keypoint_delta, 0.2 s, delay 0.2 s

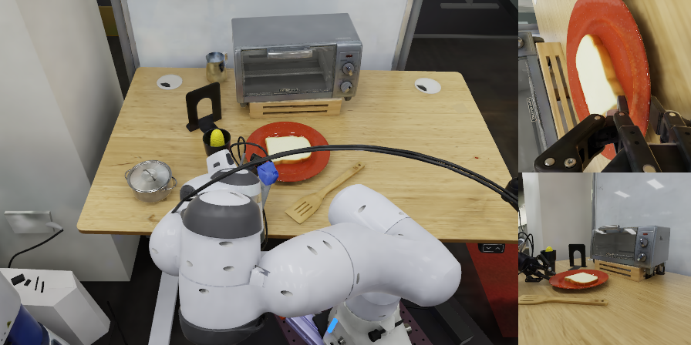R 20 936 868, 51 50 70, -30 87 -40, 27. Camera 969, 0 73 68, 100 0 0

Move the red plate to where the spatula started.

R502505509496505499499497502
